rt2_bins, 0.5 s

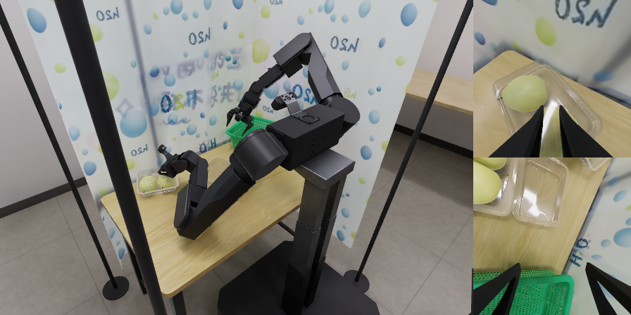R 454 -84 194, 21 41 -89, 82 41 39, 85. L 509 301 94, 71 42 -56, 52 -86 1, 20. Camera -484 703 864, 63 -53 -56, -65 -76 0

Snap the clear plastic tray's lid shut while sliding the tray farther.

0 128 128 128 128 128 128 41 150 91 128 127 128 127 205
